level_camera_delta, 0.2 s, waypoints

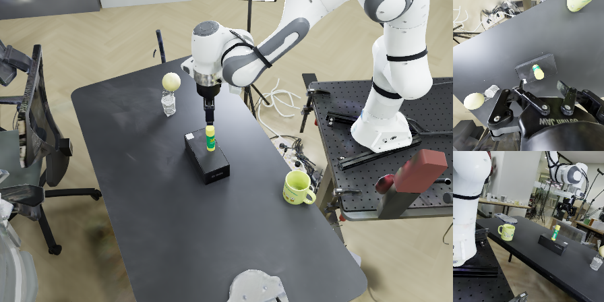R -58 959 901, 0 100 0, 6 0 -100, 83. Camera 1206, 0 79 61, 100 0 0

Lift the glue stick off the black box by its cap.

R501504499500500500500
